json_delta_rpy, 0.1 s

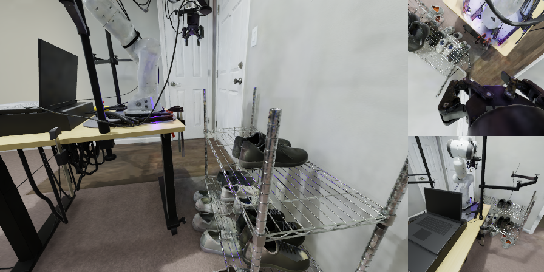R 294 32 425, -2 12 -99, -58 81 11, 87. Camera -47 -1039 217, 34 88 -33, 93 -36 -1

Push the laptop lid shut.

{"arm": {"position": {"x": -9.4, "y": 20.7, "z": 5.3}, "rotation": {"roll": -0.3, "pitch": 0.1, "yaw": 4.0}}}
